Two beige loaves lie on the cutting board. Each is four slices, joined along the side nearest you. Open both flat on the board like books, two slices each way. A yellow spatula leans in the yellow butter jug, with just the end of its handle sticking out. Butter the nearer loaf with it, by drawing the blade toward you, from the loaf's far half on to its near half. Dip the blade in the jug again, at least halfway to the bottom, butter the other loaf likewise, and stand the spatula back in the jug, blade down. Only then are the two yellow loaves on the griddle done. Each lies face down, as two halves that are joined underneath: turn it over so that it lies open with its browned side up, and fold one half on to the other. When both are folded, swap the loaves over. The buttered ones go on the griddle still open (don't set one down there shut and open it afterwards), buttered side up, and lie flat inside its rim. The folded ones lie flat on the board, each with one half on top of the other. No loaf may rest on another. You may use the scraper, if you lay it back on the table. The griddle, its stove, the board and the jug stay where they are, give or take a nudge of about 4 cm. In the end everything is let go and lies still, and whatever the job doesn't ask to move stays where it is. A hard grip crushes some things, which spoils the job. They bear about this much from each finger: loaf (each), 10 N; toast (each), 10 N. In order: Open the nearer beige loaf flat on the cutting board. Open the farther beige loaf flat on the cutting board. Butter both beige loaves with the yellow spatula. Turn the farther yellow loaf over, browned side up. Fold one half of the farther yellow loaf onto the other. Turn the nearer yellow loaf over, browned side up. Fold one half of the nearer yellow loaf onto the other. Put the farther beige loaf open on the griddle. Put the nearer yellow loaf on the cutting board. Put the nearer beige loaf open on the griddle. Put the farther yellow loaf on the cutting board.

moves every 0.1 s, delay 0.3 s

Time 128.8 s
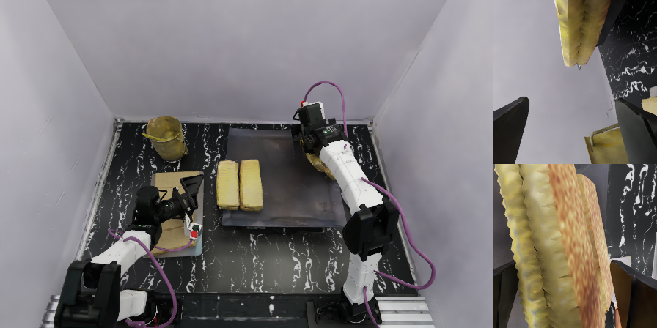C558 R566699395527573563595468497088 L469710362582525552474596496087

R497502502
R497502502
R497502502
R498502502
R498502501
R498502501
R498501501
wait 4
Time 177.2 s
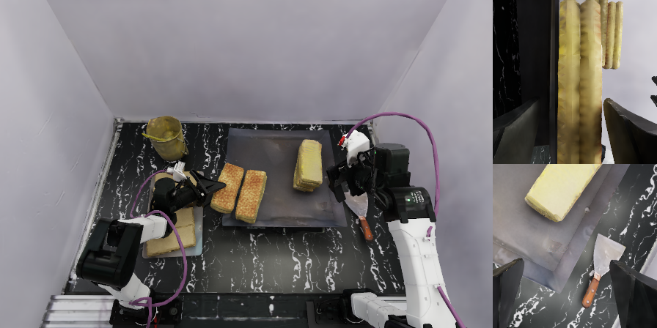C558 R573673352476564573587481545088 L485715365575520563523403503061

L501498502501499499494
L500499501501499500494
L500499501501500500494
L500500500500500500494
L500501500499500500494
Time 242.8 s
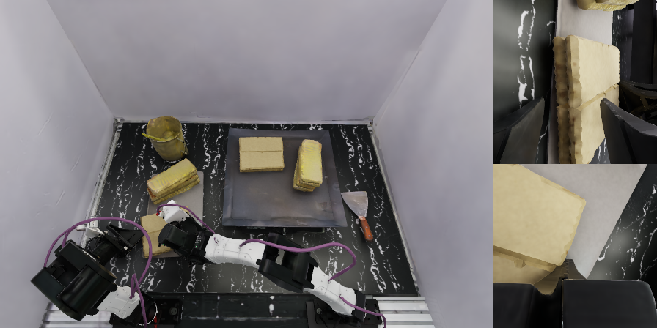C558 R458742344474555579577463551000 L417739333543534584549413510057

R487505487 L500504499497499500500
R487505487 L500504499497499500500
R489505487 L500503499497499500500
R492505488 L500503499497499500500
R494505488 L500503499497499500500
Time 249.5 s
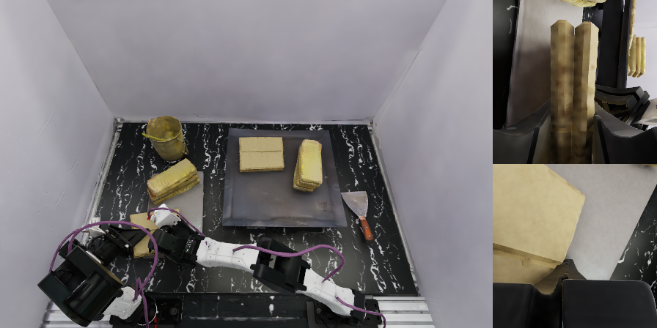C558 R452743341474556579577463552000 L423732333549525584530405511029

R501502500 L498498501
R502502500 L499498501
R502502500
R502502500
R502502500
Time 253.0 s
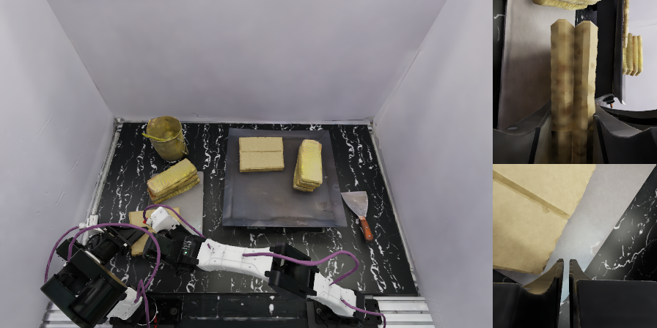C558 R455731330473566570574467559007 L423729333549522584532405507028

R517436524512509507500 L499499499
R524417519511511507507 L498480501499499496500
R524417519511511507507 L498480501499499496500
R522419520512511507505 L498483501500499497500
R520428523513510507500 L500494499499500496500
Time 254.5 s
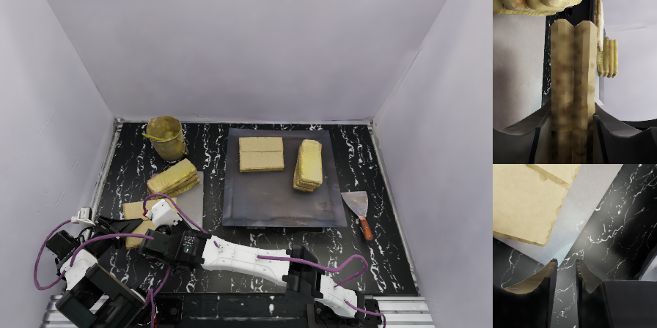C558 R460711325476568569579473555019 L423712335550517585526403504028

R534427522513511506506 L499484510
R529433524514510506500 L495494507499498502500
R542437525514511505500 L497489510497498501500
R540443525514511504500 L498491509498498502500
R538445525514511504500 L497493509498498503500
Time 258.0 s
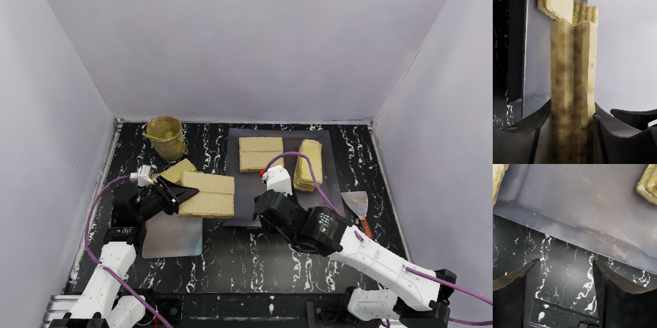C558 R527683330484569570595491531054 L471694350568525569528404508028

R572482511506510496500 L527492537511490504500
R564482509507509495500 L523487534512491503500
R564482506507508495500 L523483535513490502500
R563483505506508495500 L524481537513490501500
R570484506505509495500 L532482539513490501500
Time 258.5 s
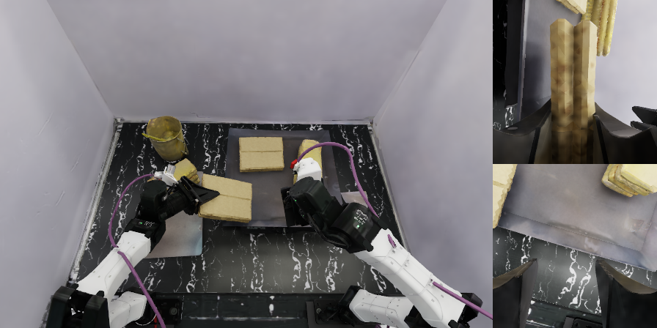C558 R543679333486570570597495524059 L485701352569533564534407511028

R563485505506509495500 L526482534513491500500
R560485502506507494500 L525484534512491500500
R560485500505506494500 L525483535513490500500
R566485501504507494500 L533483538513491500500
R559485499505507494500 L528482534513491499500
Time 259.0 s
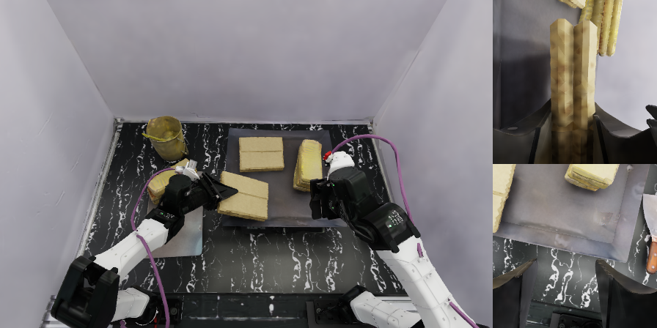C558 R558676335488570571598499518059 L497703355571535562537408509028

R555482497506505494500 L521486530512491499500
R554478496507504494500 L515489530512490499500
R561476497507506494500 L516491531513490499500
R554476497507506493500 L514490529513490498500
R550478496506504492500 L508491526513490498500
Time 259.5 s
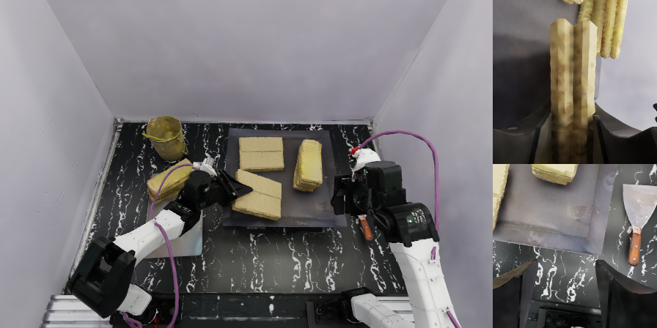C558 R573677337490573568599502513059 L507705358571537560540409508028

R551480495505503492500 L502494524512490499500
R559479495504505492500 L500500524511490500500
R552480493504506491500 L499500523511490500500
R548481492504504491500 L498501521510490500500
R548482490503503491500 L497503519509490501500
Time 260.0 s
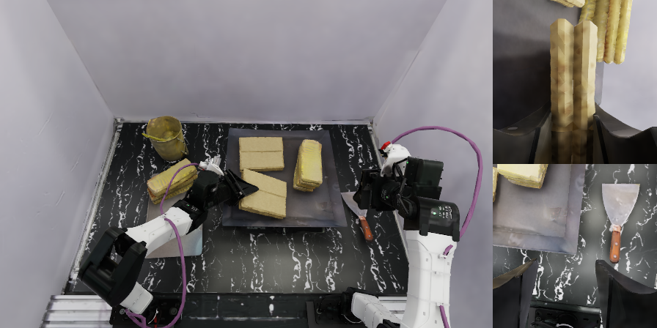C558 R591673339492572569600506505059 L512708361571535561540409506028

R556480490503505492500 L496504518509490502500
R550482490502506491500 L496504517508490502500
R532486488502503490500 L495504517508490502538
R516487485502501490500 L494504516508490502538
R511486484503502489500 L494504516508490502529
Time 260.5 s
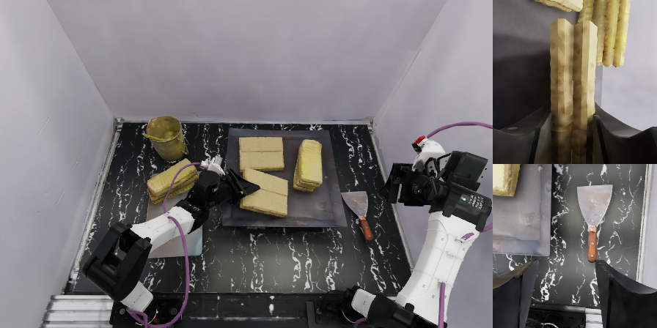C558 R608671341494572569600509499059 L513709362572533561539408504028

R512485485503503489500 L494505516507490502500
R513485485503504488500 L494506515507490503500
R514485485503504488500 L493506514506490503500
R513486486502504489500 L493504512505491503500
R512490489501505491500 L494499511505493504500
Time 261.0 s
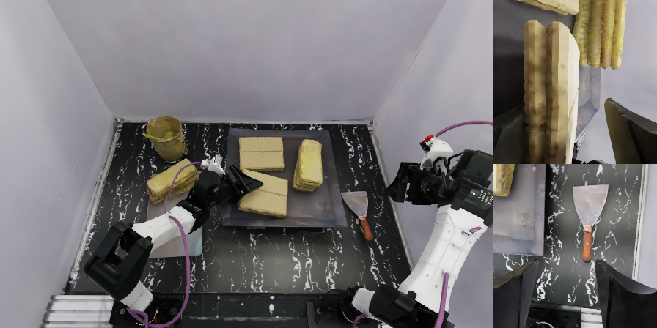C558 R608671341491572569599510502059 L514708363571531563539408502066

R509496493500504494500 L495497509504495505500
R507503497498503498500 L497499506503497511514
R505505500 L499500503501498516514
R502505501 L499501502500499521518
R500505502 L498498503501500523509
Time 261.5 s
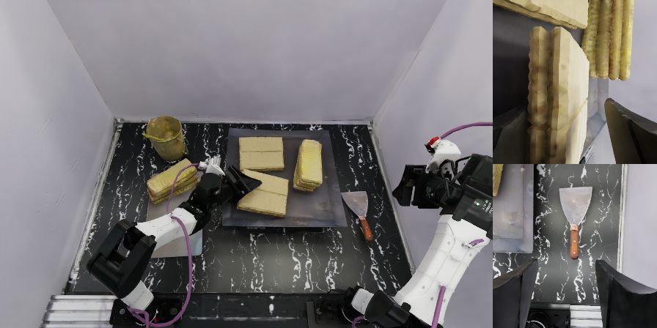C558 R611666337501570571600499500059 L512711366565532569544410500069

R499504502 L491500502501500524506
R499503502 L483503501500499525500
R499503502 L476502500499499522500
R498502501 L472496499499499519500
R498501501 L469486498498499514500
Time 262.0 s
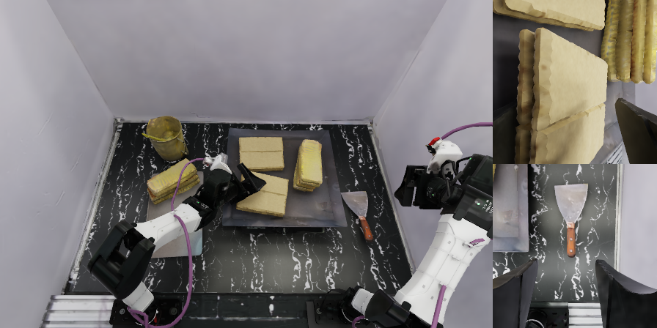C558 R612667337502571571600499498059 L512714366556545570564423498087

R498501500 L470476497498499511500
R498501500 L471462498499498507500
R498501501 L475449498501499505500
L477445490503499506500
L476447483504499509500
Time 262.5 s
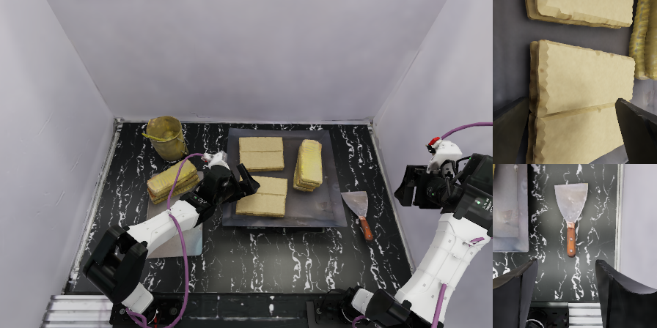C558 R612667338502571570600499498059 L505712366548554569576435498087

L473452478504499511500
L477466480502499511500
L485466481504498512500
L494465479505499513500
L498461478506499514500
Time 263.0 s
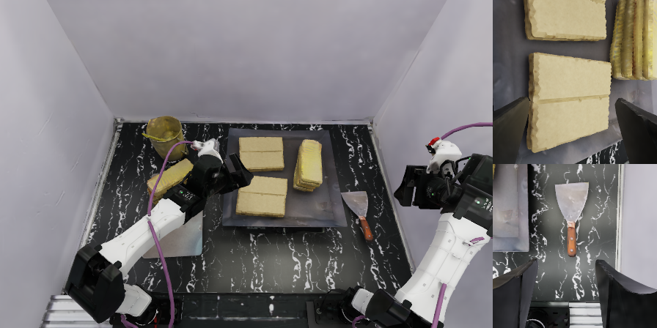C558 R612668337501571570600500498059 L499693364544550575579440493087

L509466485507498514500
L517475493508496514500
L526488499507496514500
L519502503503495513500
L519509506503495514500
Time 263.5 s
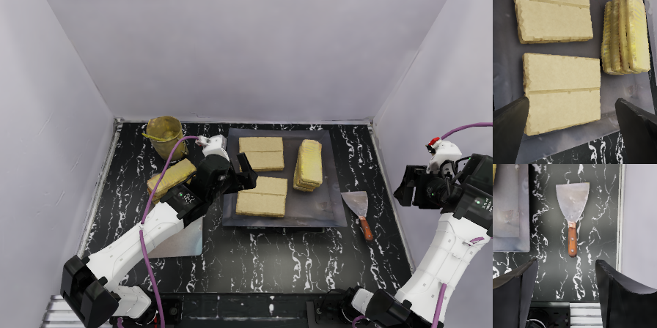C558 R612668338501571570600500498059 L504682359541547578585449486087

L521504508505495513500
L529497508508495513500
L524495506506496510500
L524496507507496510500
L523494510508495510500
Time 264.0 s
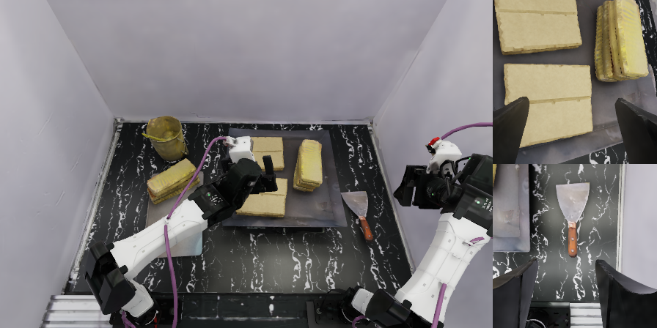C558 R612668338501571570600500498059 L517683360534545582591462483087

L531492511509495511500
L524494509507496510500
L526497506507497511500
L524498507507496512500
L531496509509496512500
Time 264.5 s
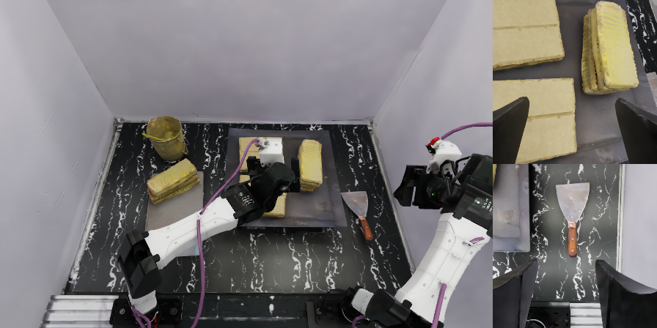C558 R612668338501571570600500498059 L535683362529539587595475480087

L523499506507497511500
L520509503506497513500
L519514504507496514500
L526513506509496513500
L518511504507497510500
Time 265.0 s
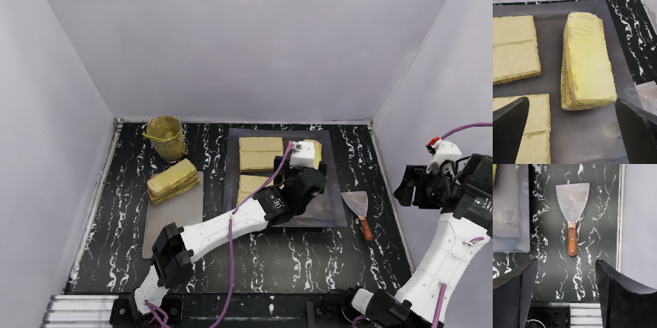C558 R612668338501571570600500498059 L548686363525534591597488478087

L509520499507497511500
L501524498507496511500
L499529498509496510500
L499530498507497510500
L499533497506497510500
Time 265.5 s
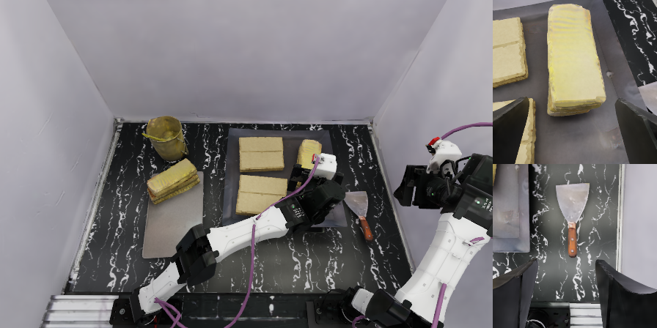C558 R612668338501571570600500498059 L558693364521528593597500478087

L499529498505497509500
L496525499505497508500
L496522499504498507500
L495520499503498507500
L496517499502498506500
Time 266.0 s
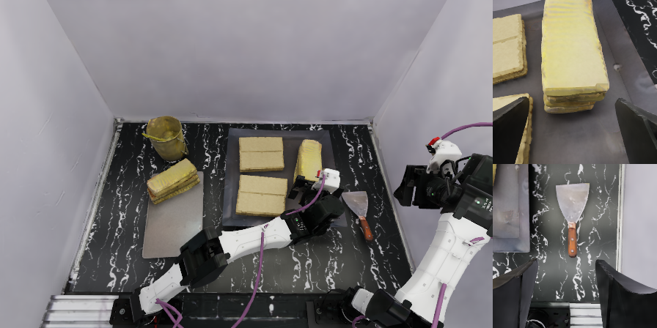C558 R612668338501571570600500498059 L559703362518521596597510480087

L496516499502498506500
L496518499501498507500
L496519499500498507500
L496521498500498507500
L495519498499499507500
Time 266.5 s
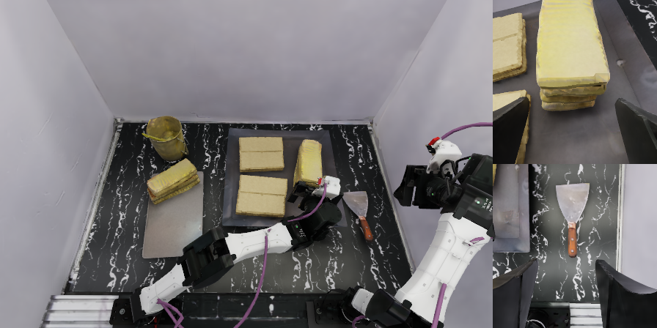C558 R612668338501571570600500498059 L559707362517516597597514481087

L495516498499499506500
L495512499499499506500
L495511500499499505500
L495512500498499505500
L495513499498499506500
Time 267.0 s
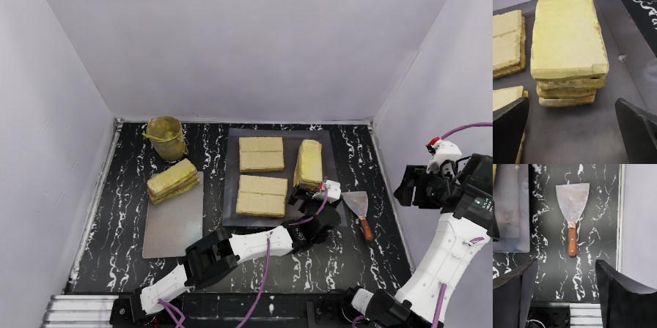C558 R612668338501571570600500498059 L559709361516515598597516482087

L495512500498499505500
L496510500498499505500
L497508500498500504500
L498505500
hold
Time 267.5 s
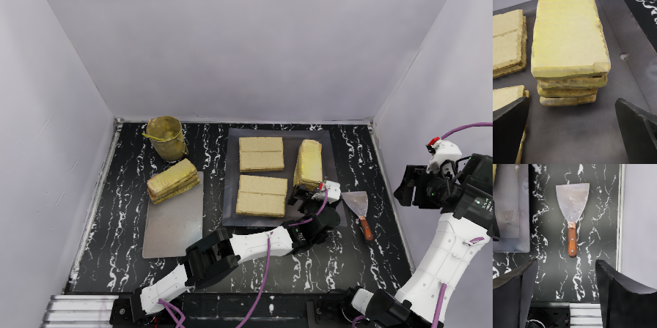C558 R612668338501571570600500498059 L559711361515515598597518482087

hold
L500498500
L500497500
L500497501
L501497501
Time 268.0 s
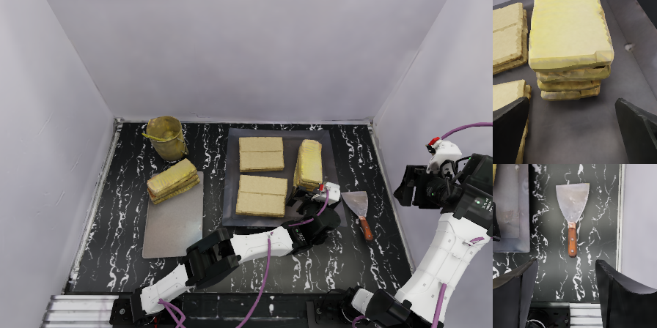C558 R612668338501571570600500498059 L558713361514517597596522482087

L501496500
L501496500
L501497500
L501497500
L501497500
L501497501500499499500
L501497504
L501498506
L502498512500498499500
L504498516501497499500
L505499522
L503502525501498499500
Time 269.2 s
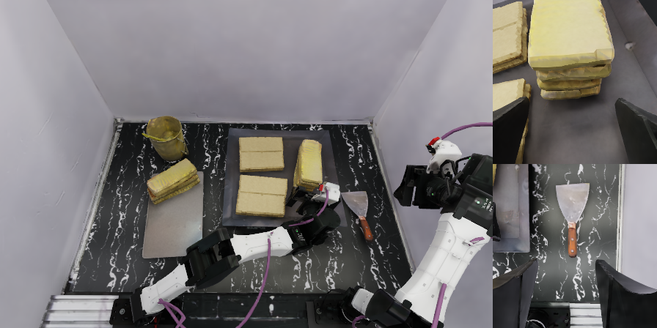C558 R612668338501571570600500498059 L558713361514517597596522482087

L501505526
L502505525501500501500
L504504524
L505503524503502501500
L506502524503502501500
